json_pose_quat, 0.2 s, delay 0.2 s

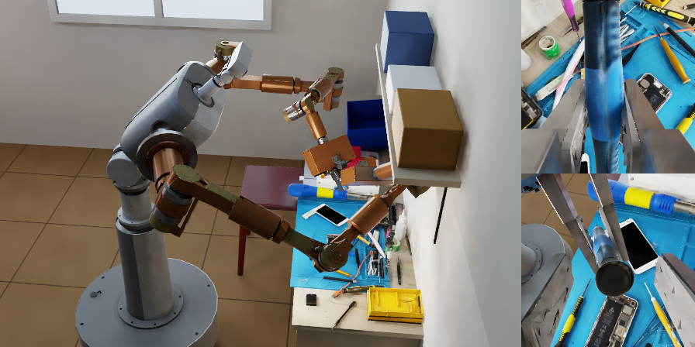R 731 -43 245, -41 62 -67, 90 38 -20, 36. L 704 -15 207, 45 -51 -73, -75 -67 0, 11. Base. Camera 609 -1595 1325, -9 82 -56, 99 11 0
{"right": {"position": [0.731, -0.043, 0.245], "rotation": [0.383, -0.537, -0.738, -0.141], "gripper": 0.036}, "left": {"position": [0.704, -0.015, 0.207], "rotation": [0.149, 0.850, -0.380, 0.332], "gripper": 0.011}, "base": [0.000, 0.000, 0.000]}

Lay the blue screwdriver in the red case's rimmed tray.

{"right": {"position": [0.738, -0.047, 0.273], "rotation": [0.384, -0.535, -0.738, -0.147]}, "left": {"gripper": 0.006}}
